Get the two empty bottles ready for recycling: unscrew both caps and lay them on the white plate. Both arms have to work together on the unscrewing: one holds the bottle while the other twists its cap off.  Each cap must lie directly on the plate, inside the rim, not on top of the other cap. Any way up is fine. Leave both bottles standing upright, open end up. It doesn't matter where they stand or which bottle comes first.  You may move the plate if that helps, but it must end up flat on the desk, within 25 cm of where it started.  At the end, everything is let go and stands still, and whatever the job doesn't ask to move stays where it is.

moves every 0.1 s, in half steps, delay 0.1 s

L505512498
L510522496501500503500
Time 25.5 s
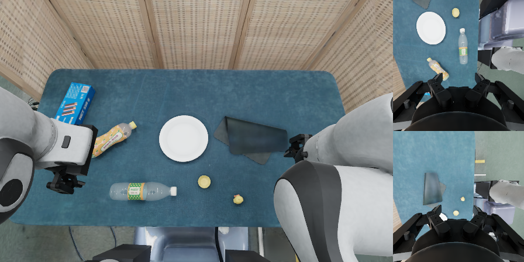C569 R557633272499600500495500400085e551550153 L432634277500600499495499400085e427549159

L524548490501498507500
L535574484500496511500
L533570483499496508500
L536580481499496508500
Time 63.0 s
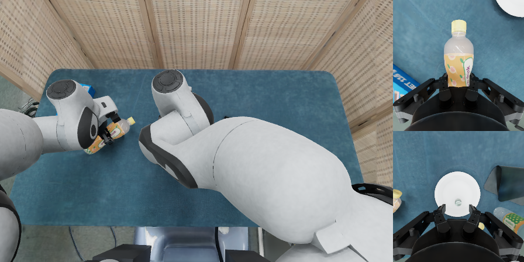C569 R486684318502600502598498482064e535555232 L414700320497600499558501419048e427555240

R501466477495498507500 L496472488
R501464477494498504500 L496474490
R502466475494498504500 L497480492
R501470477494498504500 L500490494
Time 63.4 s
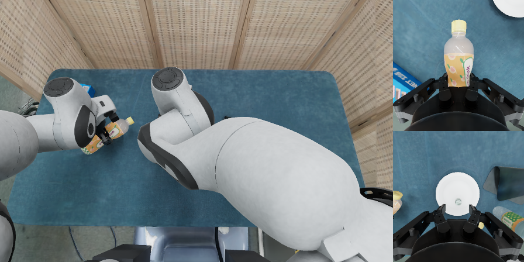C569 R486682318502600502598498482064e535555231 L413697319497600497558500418048e427554238

R500476478495498507500 L502498496
R500482478495498507500 L503506499
R500486478493498506500 L502508501
R500486478493498506500 L500506504
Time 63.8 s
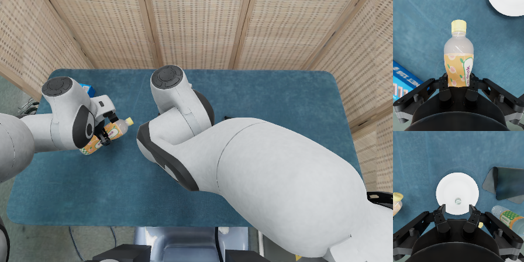C569 R486680318502600502598498482064e536554230 L413695318496600497557500418048e428552237

R499486478493498506500 L498506506
R501486481496496505500 L498506506
R504488486 L498506506
R505494489 L498506506
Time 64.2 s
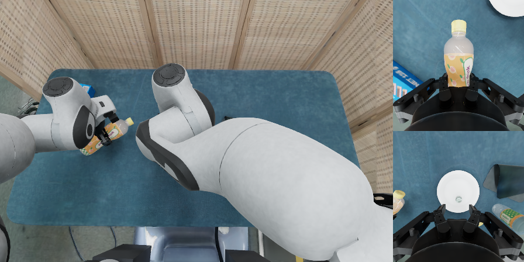C569 R485679316500600500598500482064e536553230 L413695317496600497558500418048e428552237

R504498491 L498506506
R502502496 L498504506
L499504508
R498504504 L499502508
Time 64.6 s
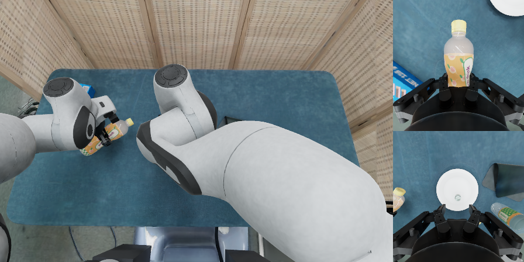C569 R486678315500600499599500483064e537552228 L413696317496600496558499418048e428553237

R498502506 L499500508
R498502506 L499500508
R498502506 L500500504
R498502506
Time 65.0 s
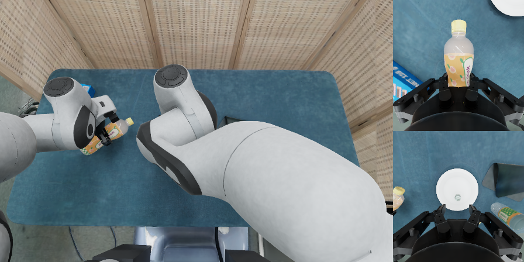C569 R486678315500600499599500483064e537552228 L413696318495600497558500418048e428553237

R498502506
R498502506
R498502506
R498502506 L503496499502500494490
R498502506 L504492500506502492490
R498502506 L511482500512504481490
R498502506 L519474497516506472490
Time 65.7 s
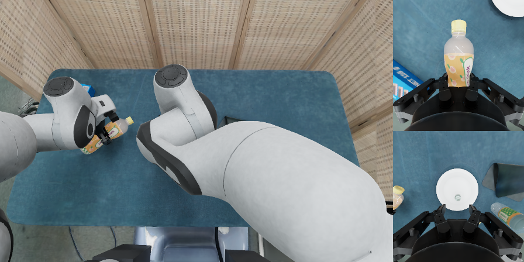C569 R486678315500600499599500483064e537552228 L413696319496600498558501418048e427553237

R498504504 L525462491523508462490
R498504504 L528452486527508455490
R499504502 L530442480531510452490
R499504502 L529436477533510453490
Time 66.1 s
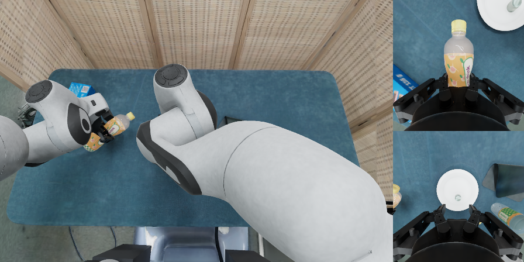C569 R486678315500600500599500483064e537552228 L416694322514599508555499417048e424552235

R499504502 L531434478533510453490
R499504502 L535434478532512450490
R493492501 L543438481530512450490
R486478503 L544442484531512448490
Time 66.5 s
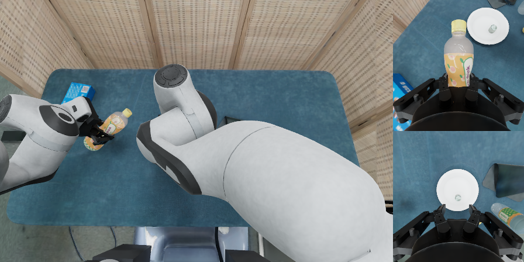C569 R486678315500600500599500483064e537552228 L420687321537591521552498414048e421549230

R475450503 L547452487532510450490
R464428498 L550462490531510452490
R466428492 L544470494527506461490
R464416487 L543478496523506466490
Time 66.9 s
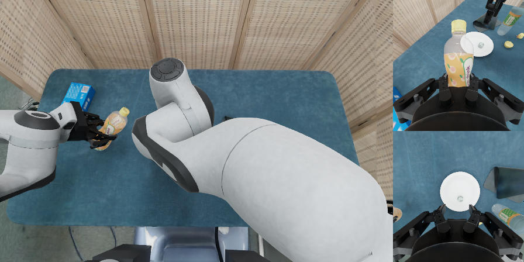C569 R483674318499600501599501484064e537552228 L425682319558577528547497412048e418549228

R464408483 L541486500523504466490
R463398480 L542490503524506464490
R472412479499506497500 L533492503521504472490
R465414481499506497500 L532492507521502470490
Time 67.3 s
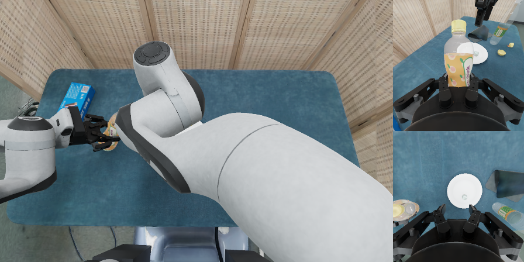C569 R476663319498600500599502486064e536552226 L430681318569565531543496410048e416550229

R457420480499508497500 L533488514525502467490
R449422481497508497500 L538486518526502463490
R434428481497508497500 L537486520527502461490
R424438485497506497500 L536488522528502460490
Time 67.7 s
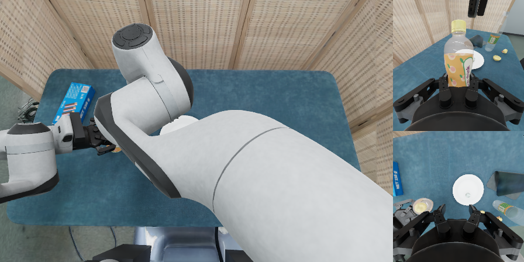C569 R470653319498600501599502486064e535551225 L434682316579553532540495409048e413552233

R418450489497506497500 L534488523527500461490
R411476495498506495500 L537488526529500458490
R408496503498506495500 L539488527527500455490
R424508505499506493500 L533486529525498461490
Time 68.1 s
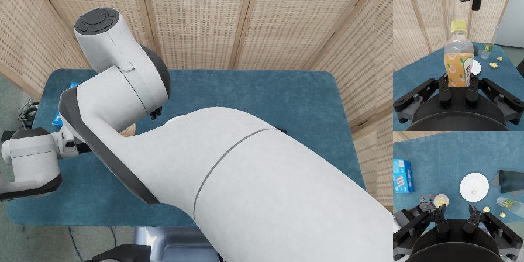C569 R457645317497600500599503486064e532553226 L440682315588536532536494407048e408557239

R438524509499506493500 L529492529524496463490
R453528509501506492500 L525494532525496465490
R466524508501506492500 L522492531524494469490
R478524506502506490500 L515496532522492474490
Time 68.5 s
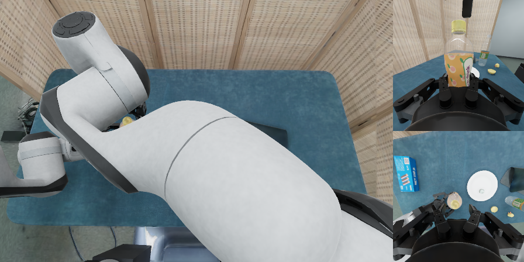C569 R447650317496600498599503485064e527557231 L445684315593519530532493405048e402564246

R485520505504506491500 L508498532519492480490
R490516504504506491500 L504494532518490484490
R492514503505506493500 L502490531519490486490
R494506504505506493500 L500484530517490490490
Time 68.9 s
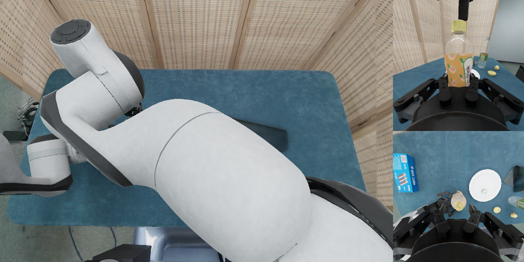C569 R444654318497600497599502485064e525560234 L447687315595511530530493405048e399570250

R497504503507506494500 L498486530516490492490
R497506503507506494500 L498488530514490493490
R497508503507504494500 L497492529514490493490
R497506503507504494500 L497492527514490493490
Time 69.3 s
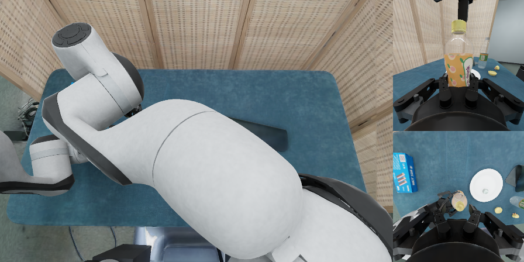C569 R443656318497600497599502485064e524561235 L447688316595510530530494405048e398572251

R499506502507504494500 L497494527514490493490
R499504502507504494500 L498496525515490495490
R502500501505506493500 L498496525514490497490
R502496501505506493500 L498496525514490497490
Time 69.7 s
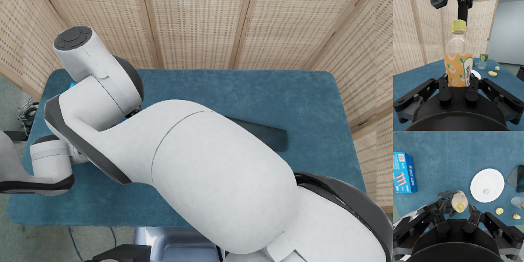C569 R443658318497600497599502485064e523562235 L447688316595508530530494405048e397573252

R502494501507506494500 L498496525512490496490
R502494501507504494500 L498496525512490496490
R502492501507504494500 L498496525512490496490
R501494498504504495500 L497496523512490498490
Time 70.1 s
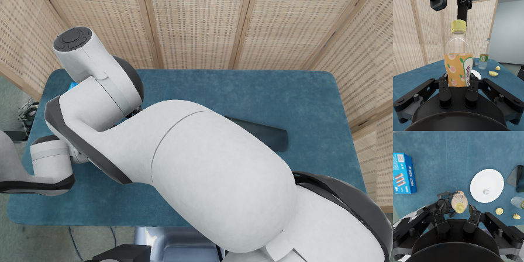C569 R443658318498600498599501484064e523562235 L447688317595507531531495405048e397573252

R501494498 L498496516507492499490
R503494499 L496494509504496500490
R504494500 L496494505
R504496500 L497494501
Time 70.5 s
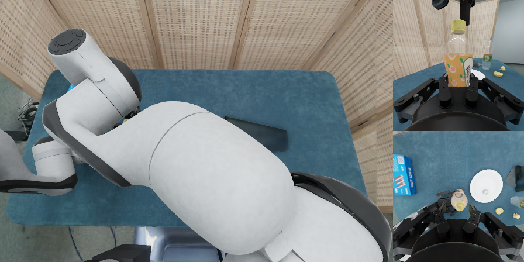C569 R442658318500600500599500483064e523562235 L447688319594505534534498406048e396574253

R505496498 L500496500
R505498498 L501496498
R505498498 L502496496
R505498498 L502496496
R505498498 L502496496
R505498498 L502496496
R504496500 L502496496
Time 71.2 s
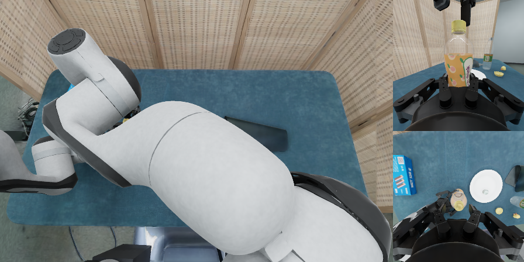C569 R443658318500600500598500483064e523562235 L447688319594505535535499406048e396574253

R503496499 L502496496
R503496499 L502496496
L502496496
L502496496
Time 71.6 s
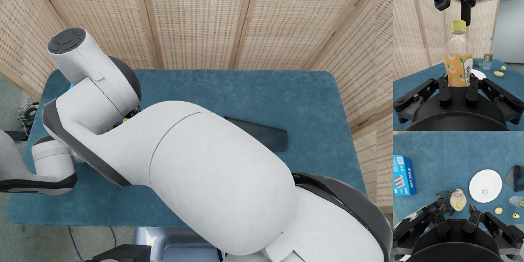C569 R443658318500600500598500483064e523562235 L447688319594505535535499406048e396574253

L502496496
L502496496
L502496496
L502496496
R501506498 L502496496
R501508498 L502498496
R503514499
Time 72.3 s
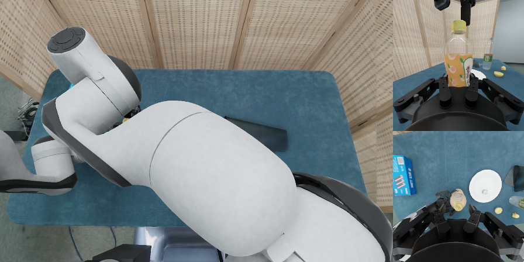C569 R443657318500600500598500483064e523561235 L447688319594505535535499406048e396574252

R503522499
R503526499
R502530501
R500528504
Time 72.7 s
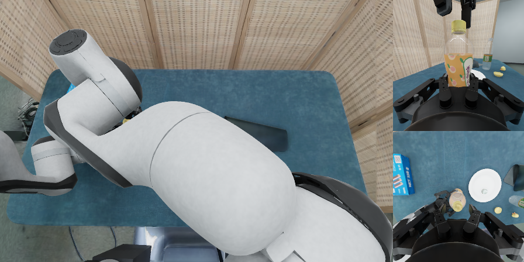C569 R444659317501600499598499483064e523561235 L447688319594505534535499406048e396574252

R497526507
R494522508
R494518510
R492516510503500503460
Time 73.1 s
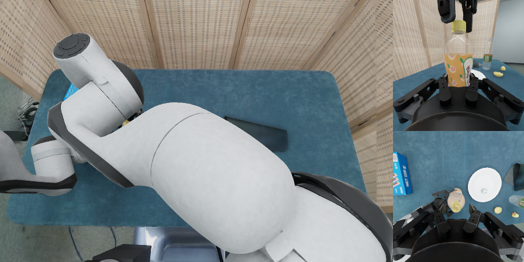C569 R445660317501600498598498483064e524561235 L447688319594505534535499406048e396574252

R491514511503500503460
R494514510504500502460
R495512507502500501460
R498508506500500500467
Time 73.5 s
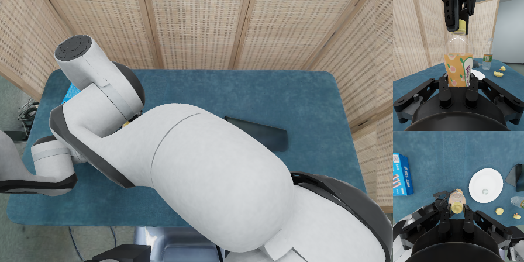C569 R444661317500600500598500483029e524562235 L447688319594505534535499406048e396574252

R498508504500500500474
R498506504500500500474
R498506504500500500474
R498506504
R498506504
R498506504
R498506504
R498504504500468500490
R498504504500436500490
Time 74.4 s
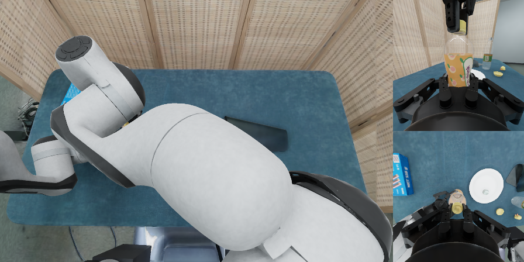C569 R444662318500600500599500484026e523562235 L447688319594506534535498406048e396574252

R498504504500392500490 L501496503
R498504504500364500490 L501496503
R498502504497346501490 L501496503
R499502502497340501490 L502496501
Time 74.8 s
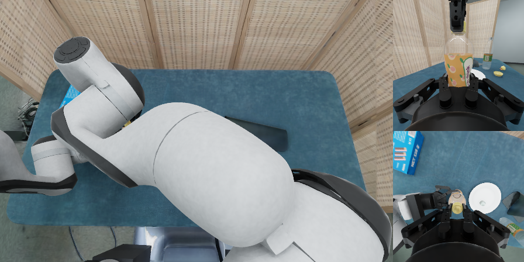C569 R444662318501600501594499534026e524562236 L446688319594506535535498406048e396574252

R499502502497342501490 L502496501
R500500500498344499490 L503496499
R500498500498374499490 L503496499
R503496499496402498490 L503496497
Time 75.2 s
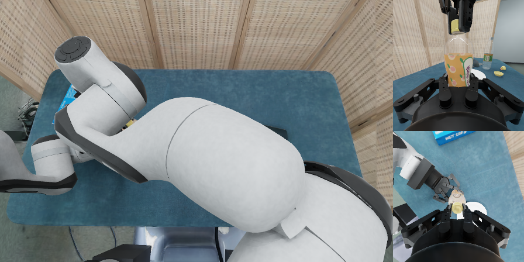C569 R444661318500600501543499590026e527562239 L446688319594506535535498406048e397574252

R503494499496424498490 L503496497
R503490499496432498490 L503496497
R503484499496436498490 L503498497
R502480501496436498490
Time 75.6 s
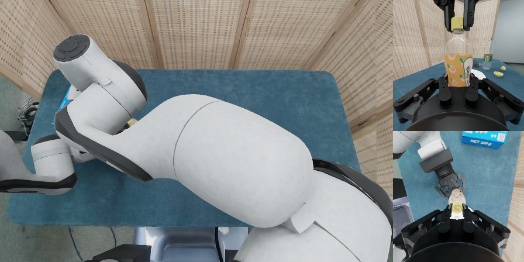C569 R444660318500600501504499600026e529562239 L447688319594506534535498406048e397574252

R502476501496444498490
R500472500496452498490 L499504497
R499472502498464499490 L496508498
R499472502498472499490 L496510498
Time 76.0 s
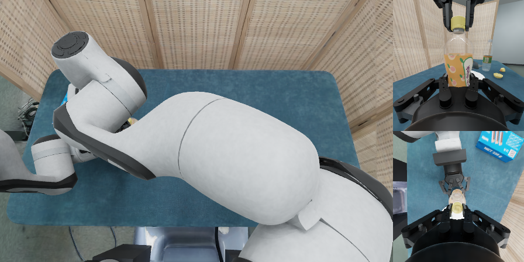C569 R444659317500600500479500598026e530563240 L447687319594504534534498406048e397574252

R499472502498482499490 L496510498
R499472502498488499490 L496510498
R499474502498492499490 L496510498
R499474502500492500490 L496510498
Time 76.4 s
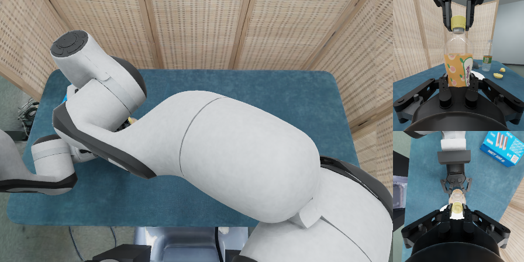C569 R444658317500600500472500596026e530563240 L447687319594504534534498406048e397574252

R499474502500494500490 L496508498
R499476502 L496506498
R500482500 L499504497
R501494492
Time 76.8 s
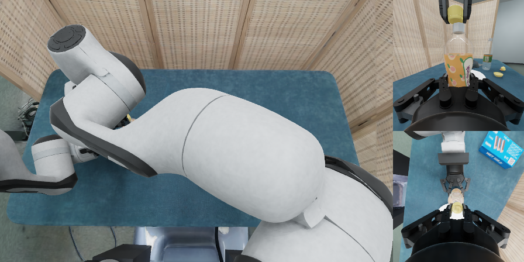C569 R444655319500600501470499595026e530563240 L447688319594505534534499406048e397574252

R501502487
R501506487
R502506490
R502506494
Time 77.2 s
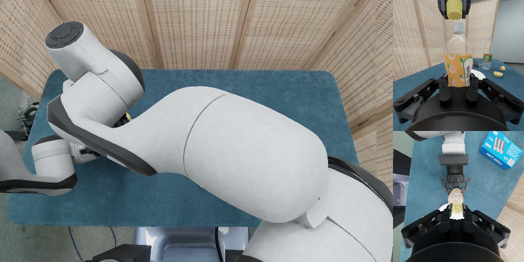C569 R444655318500600500469500595026e531563240 L447688319594505534534499406048e397574252

R502506494
R502504496
hold
hold
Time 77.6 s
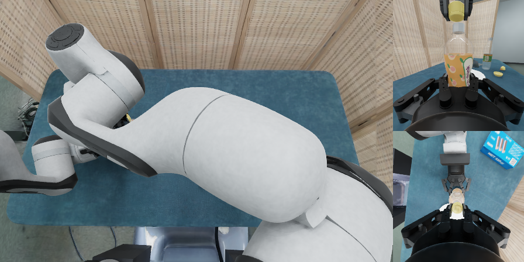C569 R444655318501600500469501595026e531563240 L447688319594505534534499406048e397574252

hold
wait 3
R499492502 L499498502498500499537
R500488500 L499498502498500499537
R512480503 L499498502498500499537
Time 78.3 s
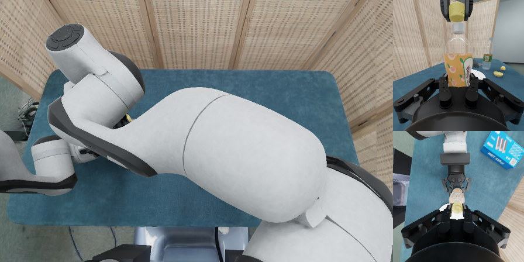C569 R444656318500600500469500595026e531563240 L447688319594505534534499406051e396574252

R524474504 L499498502498500499531
R553470507 L494498500500500500519
R581470508 L486498496501500498507
R575476501 L486498496
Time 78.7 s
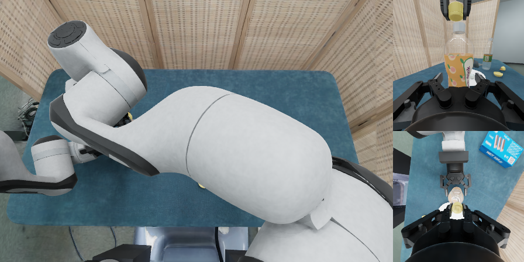C569 R447654319501600501470500595026e532562240 L446688319594505535535499406085e396574252

R585486499 L477498493
R587494495 L472496488
R588500491 L467496486
R592514493 L457490484
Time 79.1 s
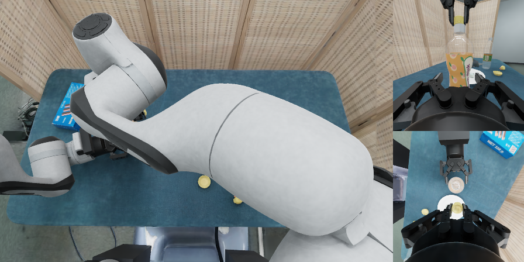C569 R458653322501600501471500596026e536558237 L444688318593506535535499406085e395574251

R594526494 L449486481
R584528492 L450484484
R573542492 L450474484
R567554491 L452464484
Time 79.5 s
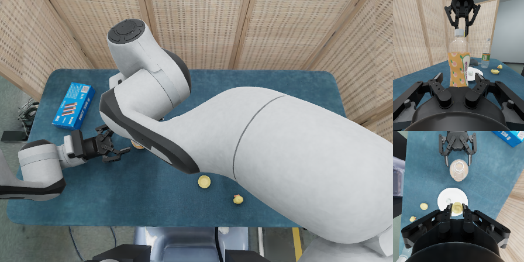C569 R471658324501600500470500596026e541556235 L437688315593506535535499407085e393573250

R560558492 L454458485
R558566492 L459450485
R556570495 L463446485
R555572499 L469446485
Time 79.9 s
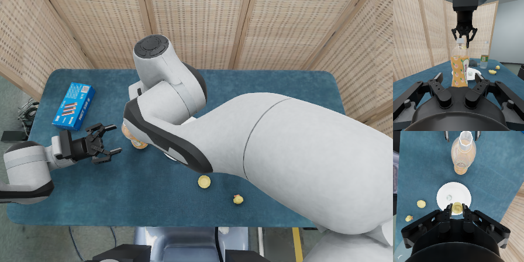C569 R479668323501600500471500596026e543556236 L430683314593505535535499406085e391571247

R550580504 L478452484
R549586507 L485460483
R541586511 L492466484
R535592510 L498476484
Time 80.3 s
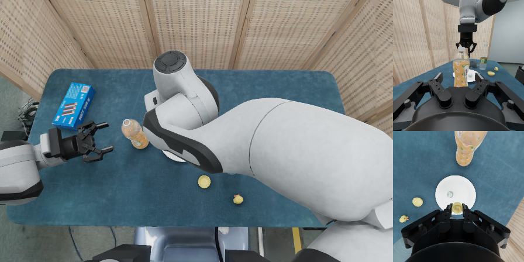C569 R487678323501600500471500596026e545557238 L426678313594506535535499406085e392568244

R528590512 L500482485
R521584511 L502486486
R513562510 L504488486
R507552509 L503488488
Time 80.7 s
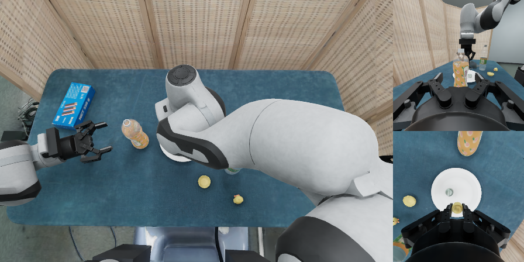C569 R492690323500600500471500596026e546561243 L425677313594506535535499406085e392567243

R504542510 L503488488
R502538510 L502490490
R502536510 L501494492
R502534510 L502496496
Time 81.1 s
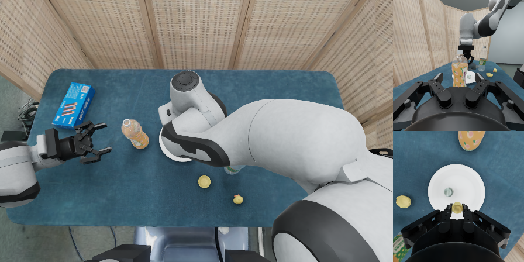C569 R493696323500600499470501595026e546563246 L425676312594504535535498406085e392566242

R501528509
R501528509
R500526511 L502502501
R500528511 L504504502
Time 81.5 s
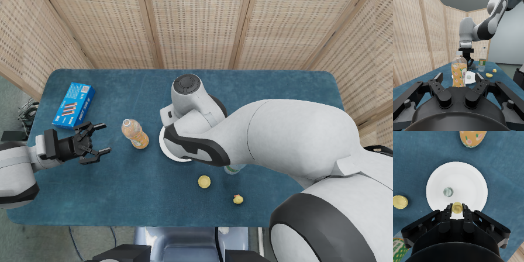C569 R493699323500600499469501595026e546565247 L425675311594504535535498406085e393566242

R500526511 L504504502
R498520510 L502504501
R498516510 L501504503
R497510512 L499504502
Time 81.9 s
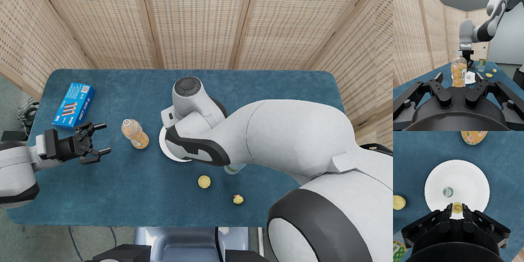C569 R494701323500600499469501595026e546566248 L426675311594504534534498406085e393566242

R497508512 L499504502
R497508512 L499504502
R497508512
R496508509
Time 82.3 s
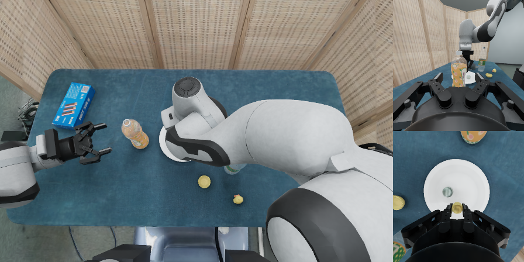C569 R494702323500600500469500595026e546566249 L426675311594504534534498406085e393566242

R497506507
R498502506
hold
hold
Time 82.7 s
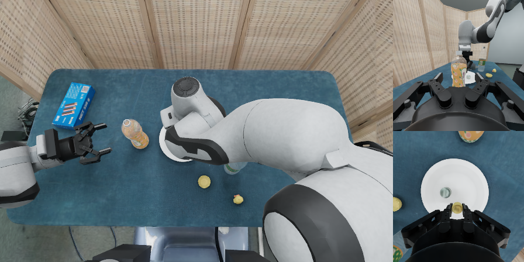C569 R493703325500600500470500595026e546567250 L426675311594504534534498406085e393566242

R503496499
R503498497
R502498496
R502498496
R502498496
R502498496
R502498496
R502498496
R502498496 L498500504
R502498496 L498500504
R502500496 L498500504
R502502496
R502508494
R500512494
R500520496
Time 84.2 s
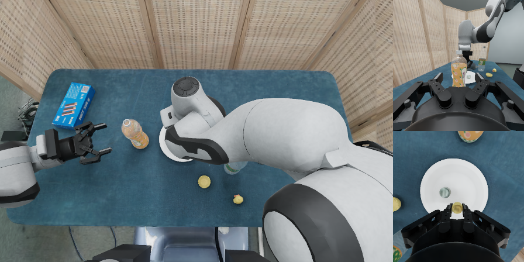C569 R493703325500600500469500595026e546568250 L426675311594505534534499406085e393566242

R498524495
R496528498
R494530500
R493526501
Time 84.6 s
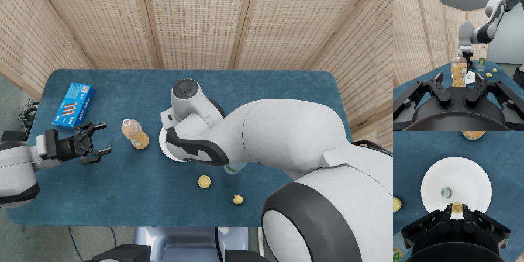C569 R494705323501600499469501595026e545568250 L426675311594505534534499406085e393566242

R494524504
R493518506
R495512507
R494510508501500503518
